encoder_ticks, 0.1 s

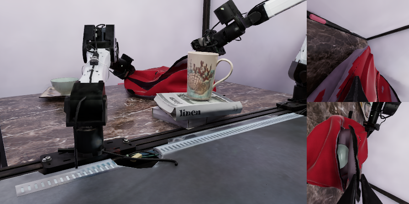R joints 52 74 47 -8 26 -69, 306 -162 185, 81 27 -52, 52 8 85, 13. L joints -28 159 140 -7 36 -52, 584 -10 90, 37 -85 -36, -21 -46 87, 0. Camera -552 563 269, 83 -49 -25, -51 -86 -1
2640,2891,2586,1961,2341,1265,13,1735,3860,3638,1970,2459,1459,0

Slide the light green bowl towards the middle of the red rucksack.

2637,2886,2560,1907,2328,1281,14,1732,3864,3640,1962,2479,1465,0
